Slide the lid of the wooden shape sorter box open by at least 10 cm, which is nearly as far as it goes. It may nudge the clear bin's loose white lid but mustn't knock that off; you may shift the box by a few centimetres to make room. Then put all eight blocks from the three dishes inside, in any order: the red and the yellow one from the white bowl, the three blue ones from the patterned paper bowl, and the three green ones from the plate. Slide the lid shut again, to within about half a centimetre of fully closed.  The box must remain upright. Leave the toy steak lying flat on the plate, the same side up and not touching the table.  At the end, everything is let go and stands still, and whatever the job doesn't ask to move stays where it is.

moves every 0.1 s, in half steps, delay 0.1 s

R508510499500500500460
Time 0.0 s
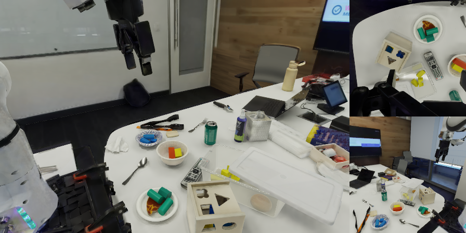C526 R480538370514599500446508584088e362470318

R515522496500500500460
R533548491500502500460
R552570486500504500460
R575602476500512502460
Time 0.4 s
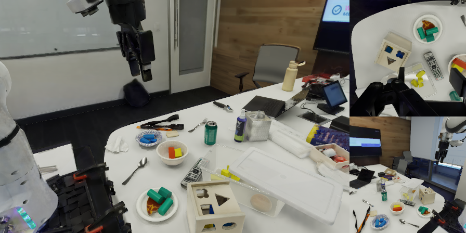C526 R482541370513599500447507584059e365469319

R590624467499518504460
R604642463499524508460
R611652462498528511467
R616656463498530511477
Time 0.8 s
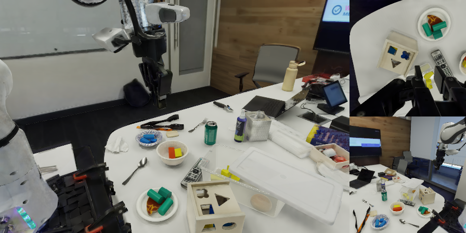C526 R493558367511599502454504589018e377461325

R618656465498532511487
R622654466498532511500
R627654468498534512500
R619656473500534512500
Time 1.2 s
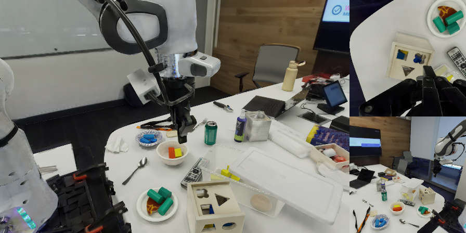C526 R507580362507600501467502594000e404455336

R611662474500532510500
R590656482499526508500
R572646484499520506500
R555622489499512504500
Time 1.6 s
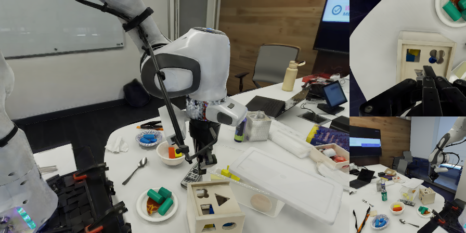C526 R519603358501600500483500599000e432459347

R541602493500508502500
R530570499
R524548500
R521524503
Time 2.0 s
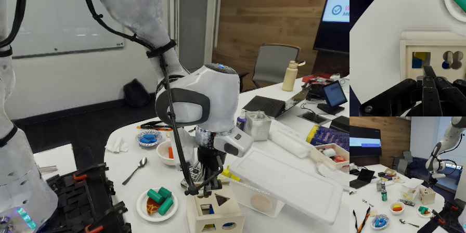C526 R523619357499600499488501599000e447467353

R517508503
R515498504
R512496502
R511496502
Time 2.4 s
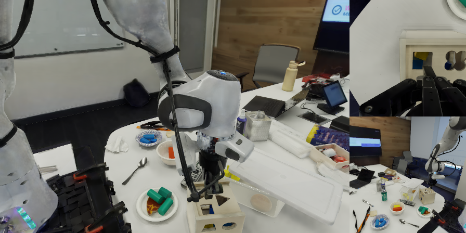C526 R524621357499600499488501599000e450469354

R511496502
R508496501
R506498501
hold
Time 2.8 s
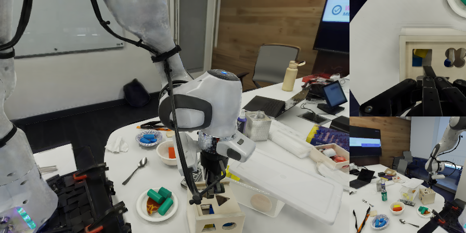C526 R525621357499600500488500599000e450469354

hold
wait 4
R500512498
R498522498
R498544498
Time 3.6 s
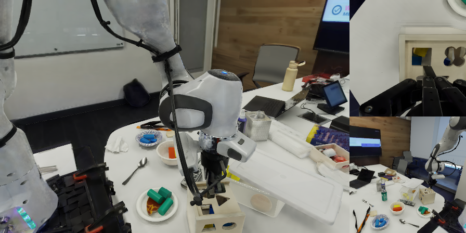C526 R525621357500600500488500599000e451469353

R498562498
R500568498
R502566498
R506560499
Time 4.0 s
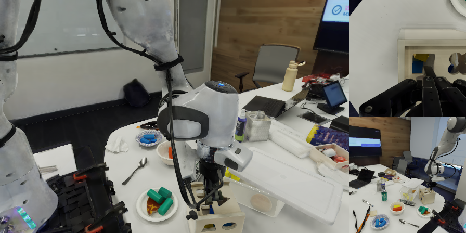C526 R524628357500600500488500599000e455472354

R506554499
R506544499
R506538499
R506524501
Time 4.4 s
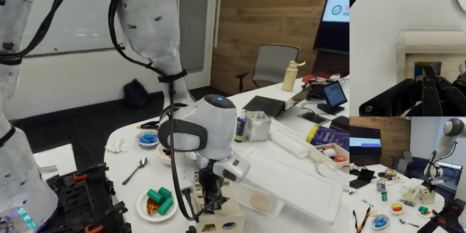C526 R524636357500600500488500599000e460477355

R506514501
R515506504
R525502504
R543502505
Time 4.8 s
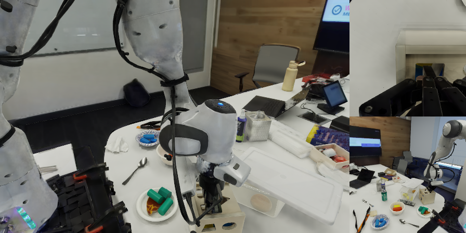C526 R525638357500600500488500599000e462479355

R558504507
R566504508
R568506507
R556506505
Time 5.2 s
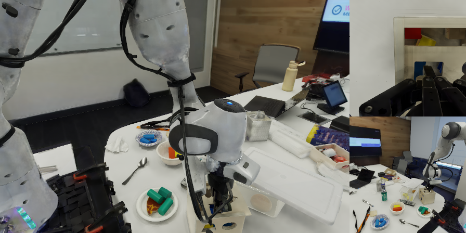C526 R533638359502600501488499599000e464482356

R543506501
R524506498
R512504496
R503490493
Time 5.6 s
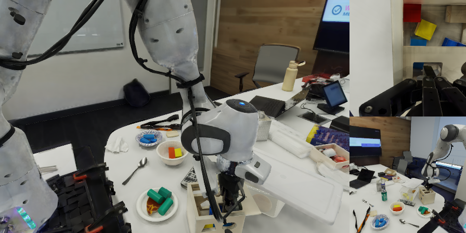C526 R539639360502600501487499599000e467484356

R497474492
R493452493
R485430496
R462430504
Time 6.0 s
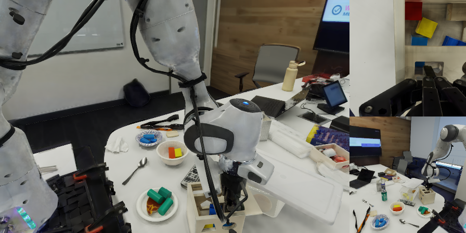C526 R540637359501600501488499599000e466484356

R439438512
R406456519
R382470525
R388488522
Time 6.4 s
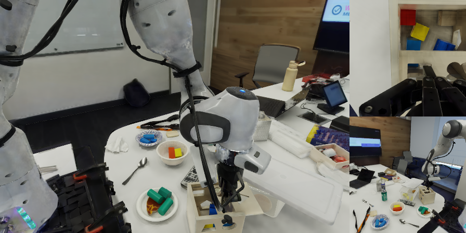C526 R535631362500600502487498599000e461479356

R403498515
R434518506
R458534503
R476536500
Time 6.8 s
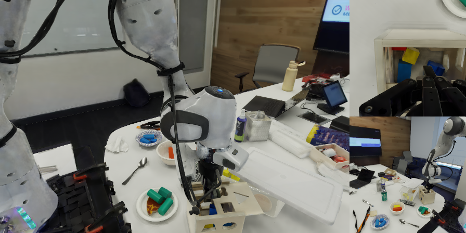C526 R524633364499600501486499599000e458476358

R486538500
R490528500
R494516501
R488506500
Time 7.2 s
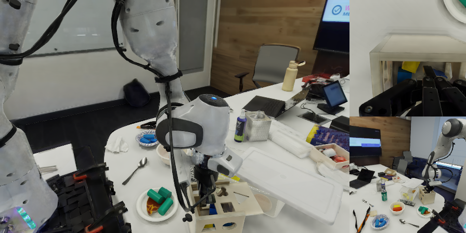C526 R522638364499600500486500599000e460478358

R482500501
R469498499
R457498497
R455496497
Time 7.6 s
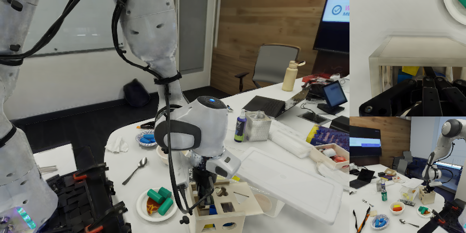C526 R520639364499600500486500599000e461479358

R457492497
R467488499
R471486498
R476484500
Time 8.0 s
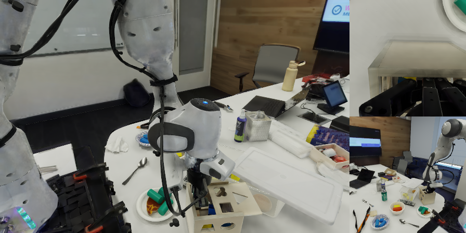C526 R517640363499600500486500599000e461479358

R478484500
R478484500
R478484500
R480486501
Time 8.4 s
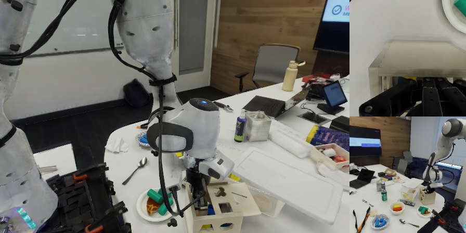C526 R517640363499600500486500599000e461478358

R486488500
R494494501
hold
hold
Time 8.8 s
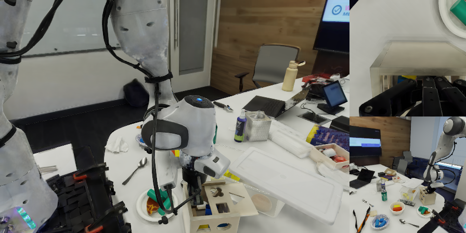C526 R514638363500600500487500599000e458476357

R504504501
R504504501
R504504501
R504504501
R504504501
R504504501
R504504501
R504504501
R514504502
R527504504
R550506506
R566508506
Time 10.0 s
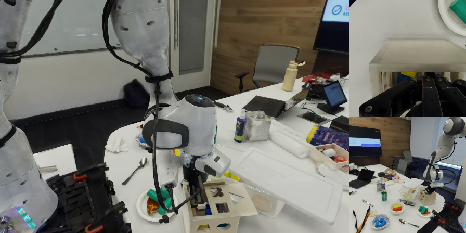C526 R516638364501600500488500599000e459476358

R570510505
R571512503
R562512498
R556510497
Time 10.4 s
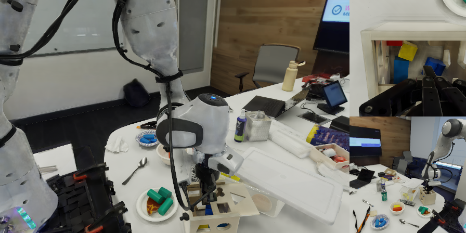C526 R525638366501600501488499599000e461479358

R552508496
R552506496
R546506495
R542506495
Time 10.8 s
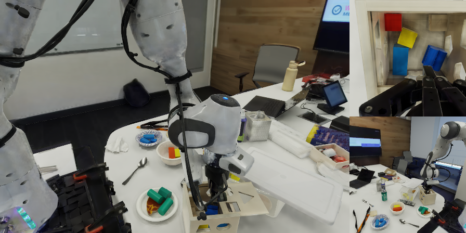C526 R531638367501600502489498599000e463481359

R529506493496496503500
R519506491496496503500
R513504490496496503500
R508504489496496503500
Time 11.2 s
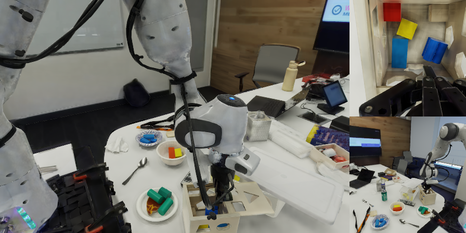C526 R535638367501600502488498599000e465483359

R508502489496496503500
R508502489496496503500
R506502489
R505502493
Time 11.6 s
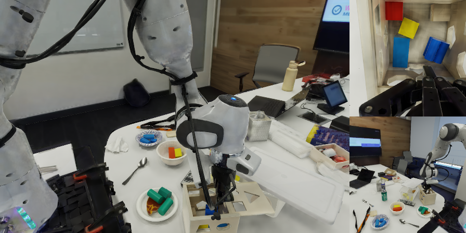C526 R535639367501600501487499599000e465483359

R503502495
hold
hold
hold
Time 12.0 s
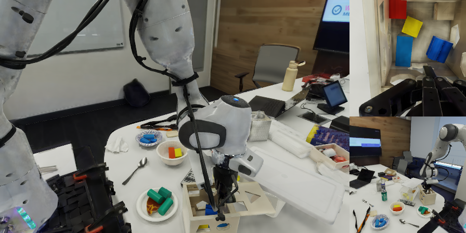C526 R536639366500600500487500599000e465484359

hold
R490488502
R482478499
R480450499
R478424500
R475390506500500500540
R468368515500500500540
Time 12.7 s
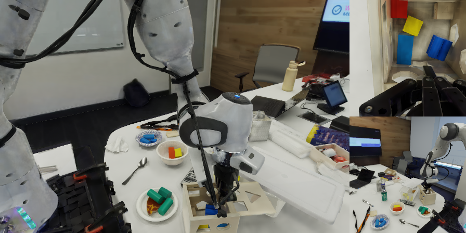C526 R536635365500600500487500599002e463481359

R451378546500500500536
R434398571500500500527
R410440608500500502517
R395474632500500502508
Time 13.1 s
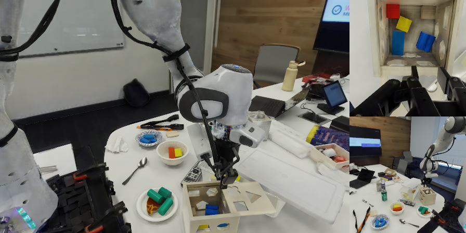C526 R535621370500600500487500599033e455473358

R386498650
R385510658
R392514661
R398514658
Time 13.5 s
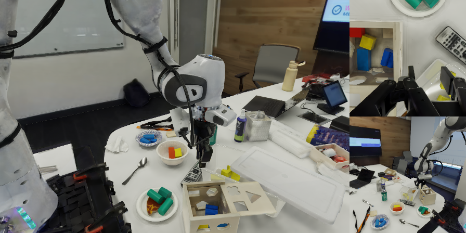C526 R520620395498600499487501599041e447470366

R403516657
R407520656
R410524658
R414526661503498495500
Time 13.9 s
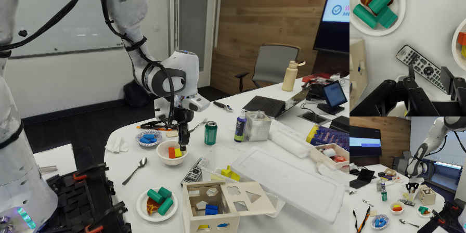C526 R504621420498600499487501599041e442471375

R419528665
R419530667
R421532666
R420534669
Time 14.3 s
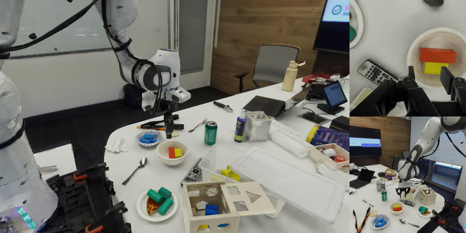C526 R491624445499600500486500599041e438475385

R417536667
R417538667
R419550663
R422562660
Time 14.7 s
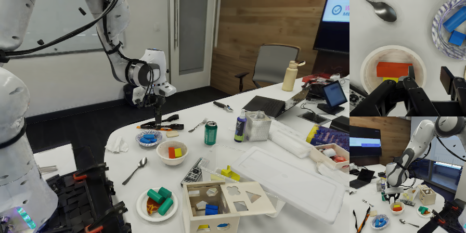C526 R478628470500600501486499599041e433482397

R433576640
R443588625
R459588598
R468586578
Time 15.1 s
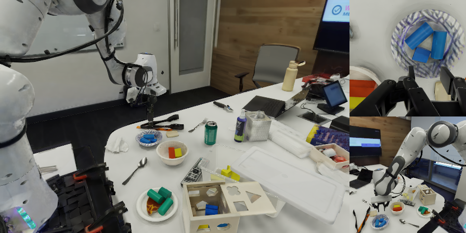C526 R467637489500600501486500599041e430494408

R478568554
R484552539
R488530526
R491512518
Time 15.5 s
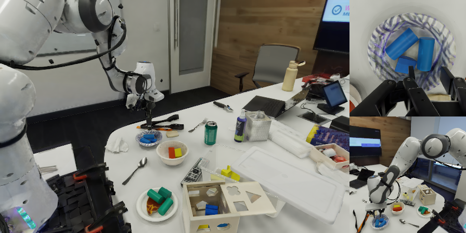C526 R464647497501600500486500599041e430505414

R489502510
R487500506
R486500504
R486502502
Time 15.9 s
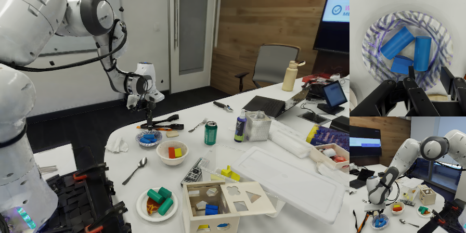C526 R465647498501600500486500599041e430507414

R488502502
R490502502
R494502501
hold
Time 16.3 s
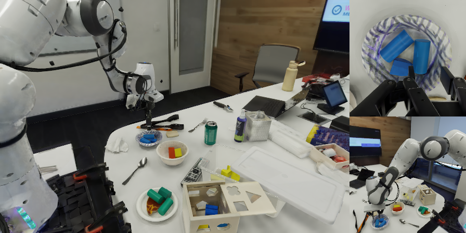C526 R463648499500600500486500599041e429507414

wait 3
R502512502
R503526504500504500500
R503550506
R504570510500506500500
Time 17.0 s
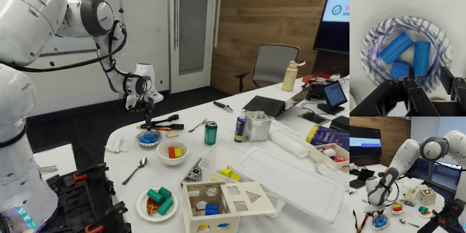C526 R463649498500600500487500599041e429509415

R504574510
R504568512
R504554514
R504540515
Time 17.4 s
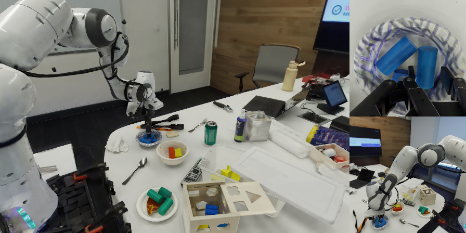C526 R463658498499600498488502599041e430515417

R504522510506502499500
R500506502506502499500
R500500502506502499500
R500496502506502499500
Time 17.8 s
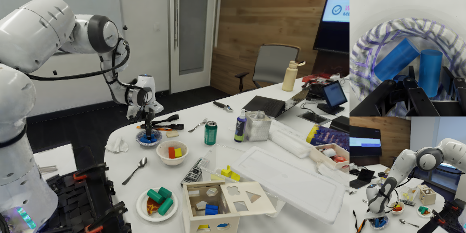C526 R463663498499600497489503599041e430520418

R500496502506502499500
R500496502506500499500
R500496502506500499500
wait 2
R497498496
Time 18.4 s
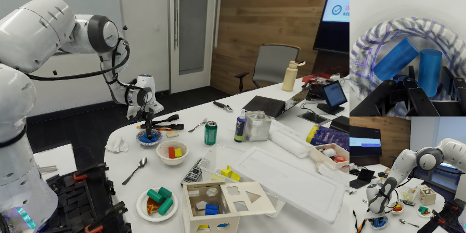C526 R463663499500600499489501599041e430520418

R497496494
R497494496
R497492496
R497494496
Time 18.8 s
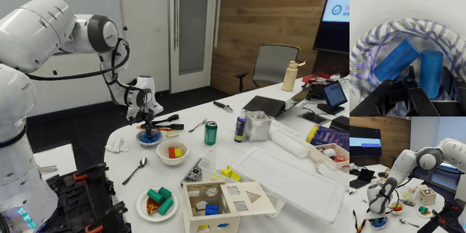C526 R463663498500600500490500599041e430520418

R497494496
R498496498
hold
hold
